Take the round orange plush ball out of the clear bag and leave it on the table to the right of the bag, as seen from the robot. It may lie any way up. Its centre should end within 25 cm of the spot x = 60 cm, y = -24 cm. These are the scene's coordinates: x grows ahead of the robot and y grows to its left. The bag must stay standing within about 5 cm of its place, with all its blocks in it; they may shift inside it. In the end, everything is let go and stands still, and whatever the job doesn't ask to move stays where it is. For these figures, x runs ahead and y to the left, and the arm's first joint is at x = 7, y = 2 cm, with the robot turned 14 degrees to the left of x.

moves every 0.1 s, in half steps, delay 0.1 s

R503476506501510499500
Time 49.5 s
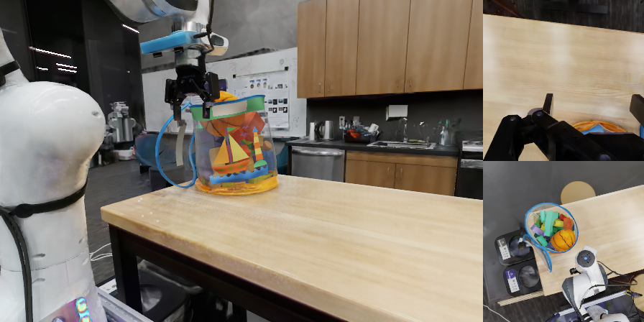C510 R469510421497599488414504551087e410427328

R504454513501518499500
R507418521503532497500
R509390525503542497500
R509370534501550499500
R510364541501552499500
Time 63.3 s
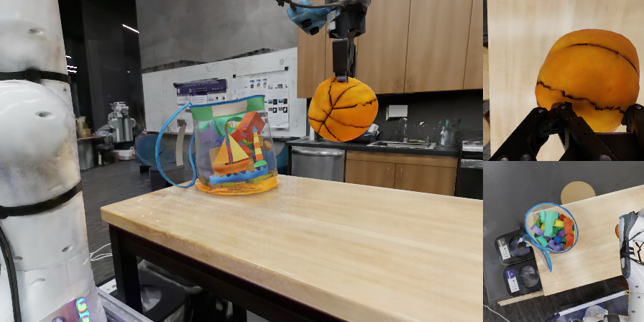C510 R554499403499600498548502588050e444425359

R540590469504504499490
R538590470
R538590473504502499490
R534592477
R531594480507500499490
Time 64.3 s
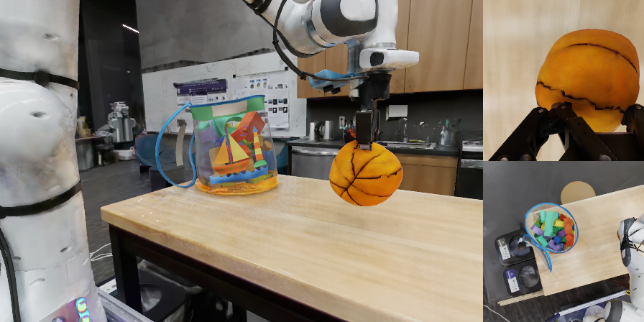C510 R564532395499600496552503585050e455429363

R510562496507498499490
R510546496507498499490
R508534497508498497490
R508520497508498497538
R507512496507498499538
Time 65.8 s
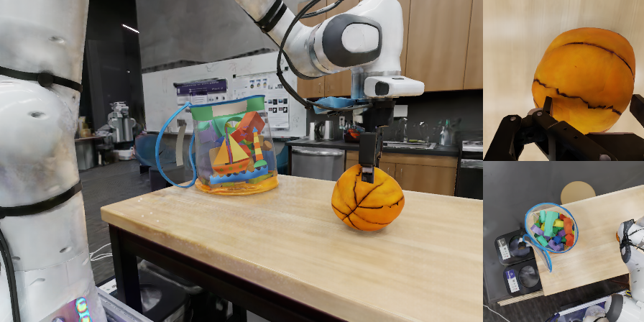C510 R565543394500600500551500586087e458431364

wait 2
R500484503
R500470503
R500436503
R499406501
R493380499
R489366497
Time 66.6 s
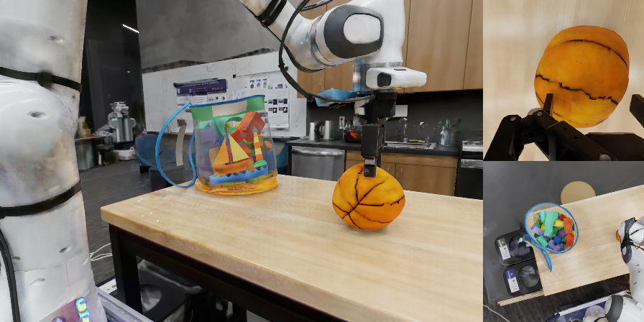C510 R567537395501600501551499586087e457431364

R487382493
R489402492
R489440489
R492468489494502503500
R493486487494502503500
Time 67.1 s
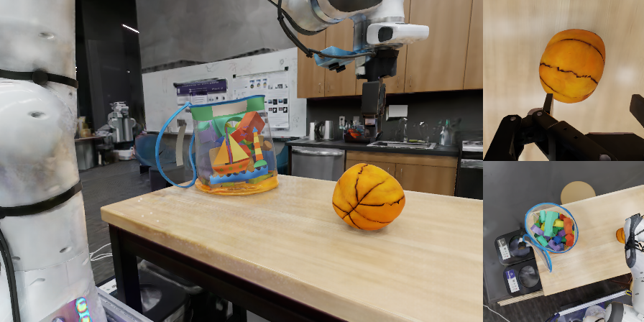C510 R566519396501600503551497586087e452428361

R493492487494502503500
R493492487494502503500
R493492487494502503500
R494490489494502503500
R497490492
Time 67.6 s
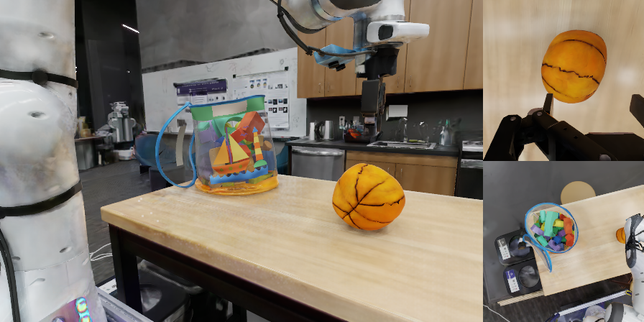C510 R565519395500600502551498586087e452428361

R499492496
R499496499
hold
hold
hold
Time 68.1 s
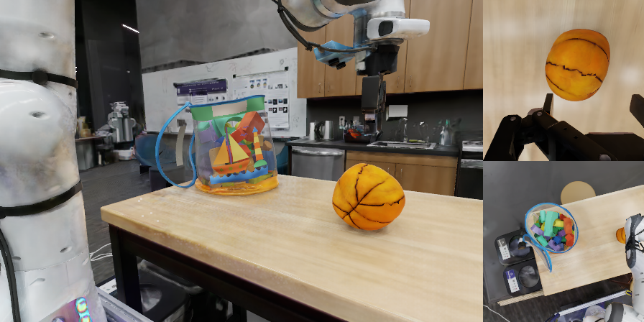C510 R565518394500600500551500586087e452428361

hold
hold
hold
hold
hold
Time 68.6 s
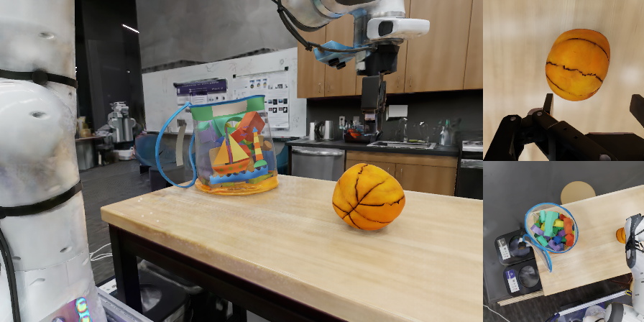C510 R565518394500600500552500586087e452428361

hold
hold
hold
hold
hold
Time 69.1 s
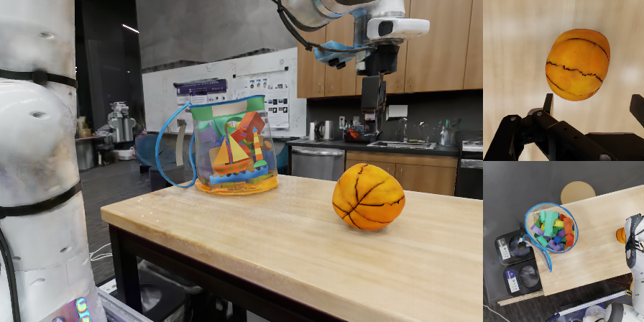C510 R565518394500600500552500586087e452428361

hold
hold
hold
hold
hold
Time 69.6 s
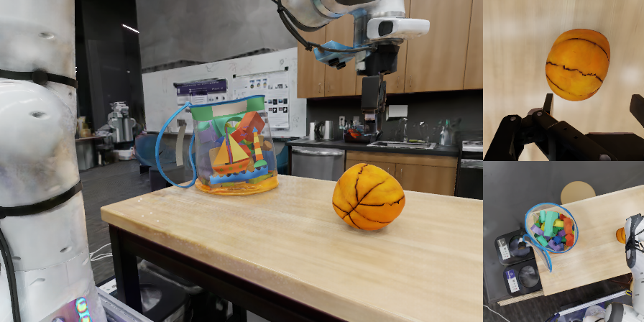C510 R565518394500600500552500586087e452428361

done
